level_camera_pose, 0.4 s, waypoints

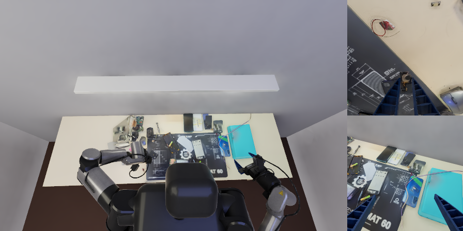R 434 1003 186, -33 58 75, 92 0 40, 101. L -177 1234 231, 5 100 7, -81 0 59, 18. Camera 1272, 1 91 42, 100 -2 0
R609751296467558575592500540101 L456809308505600507419500559018

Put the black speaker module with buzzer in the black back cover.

L484809338503600508406500535004
